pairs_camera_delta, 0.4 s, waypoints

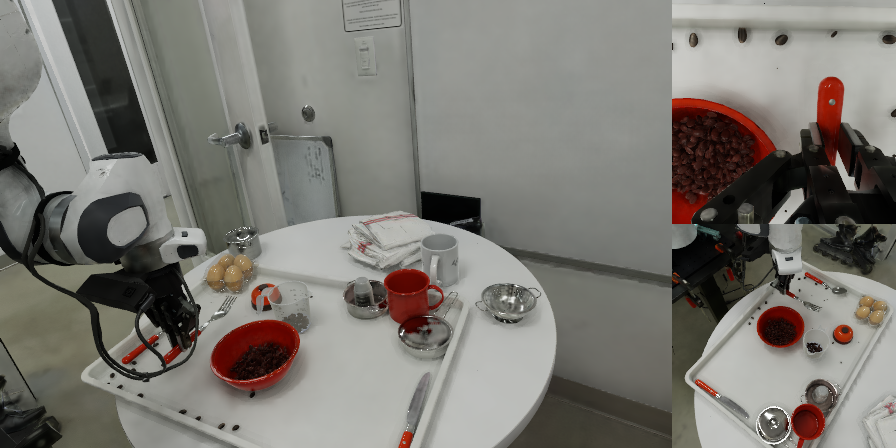R -276 208 774, 12 90 41, -89 -9 45, 14. Camera 576, -14 -89 -43

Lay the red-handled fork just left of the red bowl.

position x=-4 y=+31 z=+41 rotation rx=+0.8 ry=+0.7 rz=-0.7 grip=-14
